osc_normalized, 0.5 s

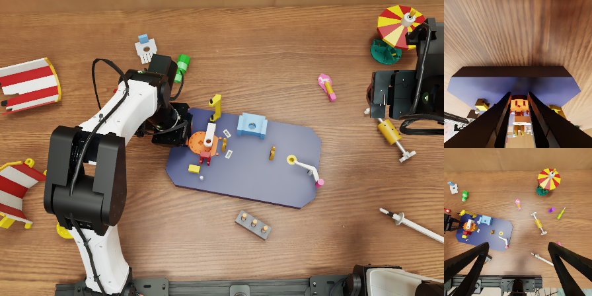R 304 -253 348, 48 0 -88, -1 -100 0, 92. L 353 119 37, -8 -30 -95, 98 -22 -1, 27. Camera 30 36 886, 33 -1 -94, -2 -100 0

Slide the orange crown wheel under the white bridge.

[0.000, 0.000, 0.000, 0.000, 0.000, 0.000, -1.00, -0.025, -0.080, 0.005, 0.000, 0.000, 0.000, 0.44]
